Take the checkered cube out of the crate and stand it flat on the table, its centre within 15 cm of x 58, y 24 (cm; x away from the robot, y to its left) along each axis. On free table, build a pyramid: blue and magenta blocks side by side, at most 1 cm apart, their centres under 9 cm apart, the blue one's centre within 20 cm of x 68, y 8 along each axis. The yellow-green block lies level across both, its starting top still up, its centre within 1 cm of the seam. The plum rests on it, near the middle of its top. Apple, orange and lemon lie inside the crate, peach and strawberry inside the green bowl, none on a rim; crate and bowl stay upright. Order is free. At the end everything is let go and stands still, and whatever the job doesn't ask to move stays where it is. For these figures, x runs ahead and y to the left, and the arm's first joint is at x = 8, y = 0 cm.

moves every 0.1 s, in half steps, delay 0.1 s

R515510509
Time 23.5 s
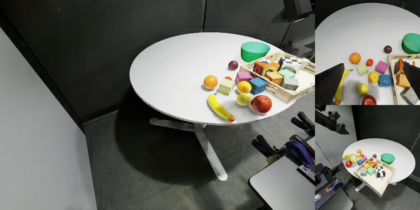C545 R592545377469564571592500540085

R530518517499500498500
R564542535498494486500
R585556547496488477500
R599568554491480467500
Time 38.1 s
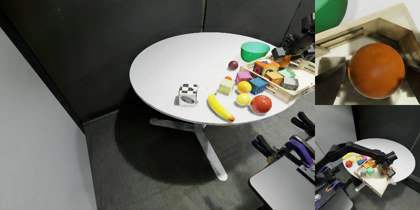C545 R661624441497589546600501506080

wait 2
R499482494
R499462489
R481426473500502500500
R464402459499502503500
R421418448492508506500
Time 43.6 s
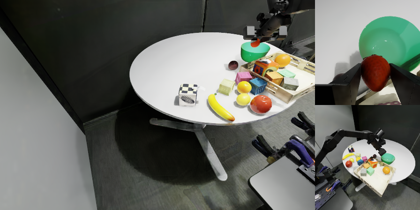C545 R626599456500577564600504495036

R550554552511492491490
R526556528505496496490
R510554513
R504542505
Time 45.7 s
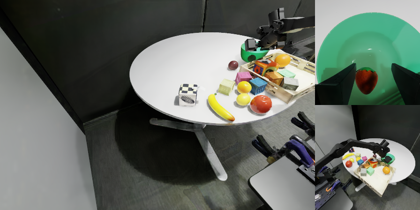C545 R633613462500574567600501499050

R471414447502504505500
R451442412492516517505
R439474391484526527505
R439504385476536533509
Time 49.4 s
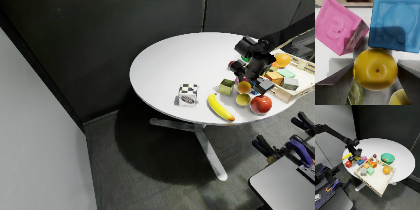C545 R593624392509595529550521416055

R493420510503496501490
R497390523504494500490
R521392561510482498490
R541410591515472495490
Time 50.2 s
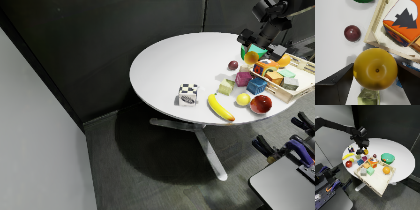C545 R603597417503589545573529439055

R561484611529458476490
R563488610530460473490
R563492610530460469490
R563498610529464467490
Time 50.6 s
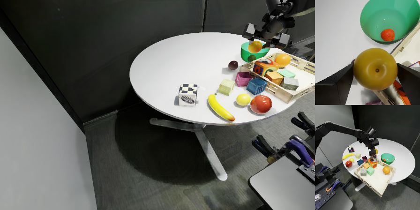C545 R616595439500579562592525469055

R561510609528468465490
R563518610527470463490
R555538596520478471490
R548552581513486481490
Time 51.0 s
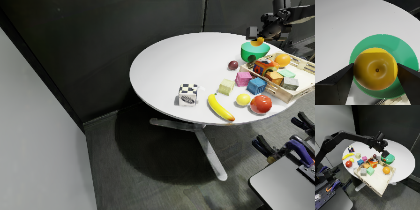C545 R629599461501566575600506494055

R530556550507494490490
R512554527
R503544512
R501534506498500501490
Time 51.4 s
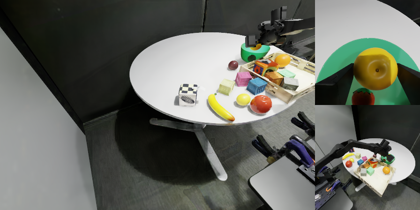C545 R634612470501563578600500499055

R501522502
R498518501
R498508501500500500514
R498500501500500500513
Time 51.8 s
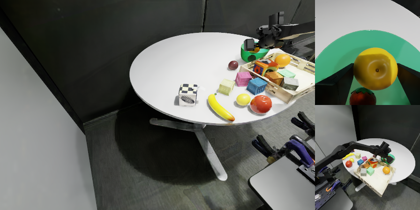C545 R634616470501564577600500499055

R501498502500500500512
hold
hold
hold
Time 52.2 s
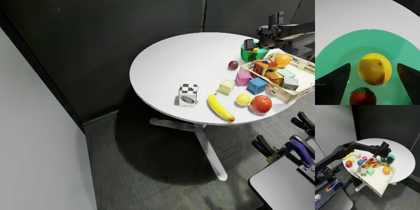C545 R634616470501564577600500499066

hold
hold
R499480498502500499500
R501462497504500500500
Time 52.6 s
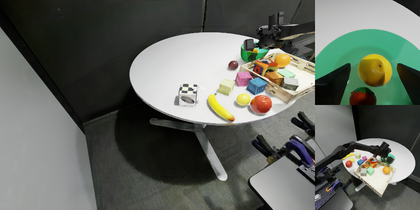C545 R634616470501564577600500499066

R485440472503500501500
R470430443498500501500
R449458407482500504500
R438482388471500509500
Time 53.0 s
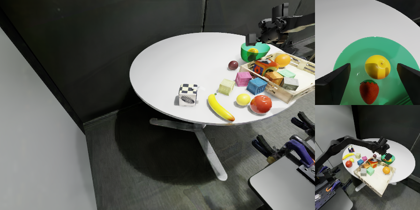C545 R628603460500565576600501499066

R435500380460500509500
R436506380455500507500
R436508380453502504500
R436512380454502501500
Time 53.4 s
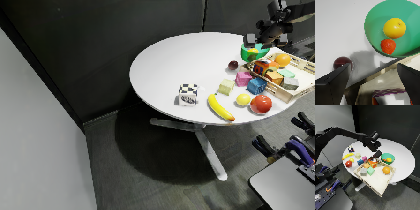C545 R615603436496585553600506498066

R435518380457504498500
R435522382458504495500
R444540400467502495500
R453550420479502497500
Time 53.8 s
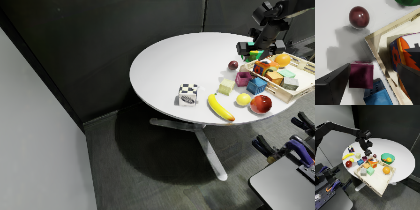C545 R603606415499595530600503494066

R472548458490502498500
R487538486
R498518501
R503508501
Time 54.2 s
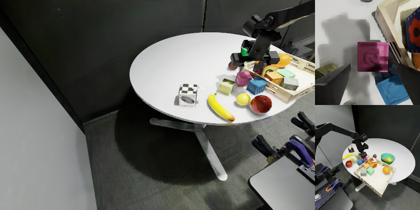C545 R598614407501597524600501493066

hold
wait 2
R500514504
R500528509
R499542512
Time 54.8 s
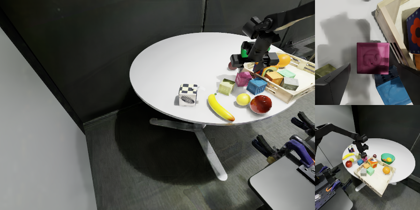C545 R598617408501597524600501493066

R501548513
R501540511
R501530508
R499514503498500501460
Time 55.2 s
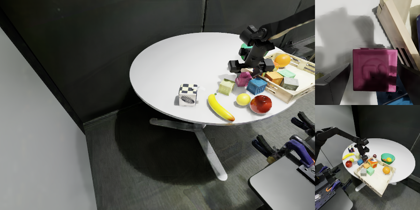C545 R598624410501597524600501493066

R500506500498500501460
R500500500500500500460
R500502500500500500460
R500502500500500500460
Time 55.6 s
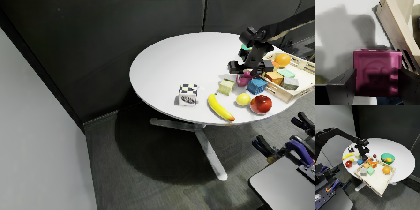C545 R599625410501597523600501493041

R497500499500498500460
R499484498
R502466499
R491440504500484500490
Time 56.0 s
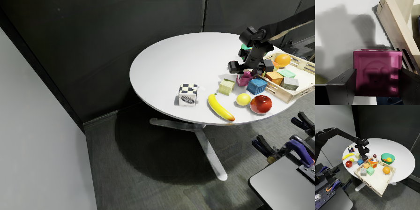C545 R599622410501597523600501493041

R481424506500468500490
R474462510502454499490
R470508511502450499490
R481540506501464497490
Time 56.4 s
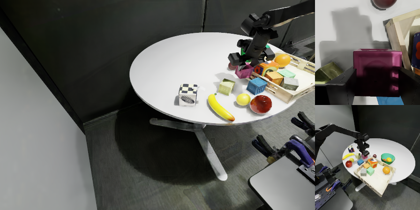C545 R595614412495597523599501516041

R491546504499480498490
R497538503
R498532501
R500524500
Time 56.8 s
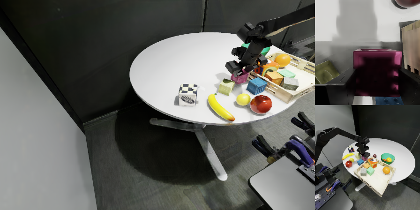C545 R593623412493597521595500530041

R500518500
R500510500500500500533
R500502500500500500533
R501500502502502499531
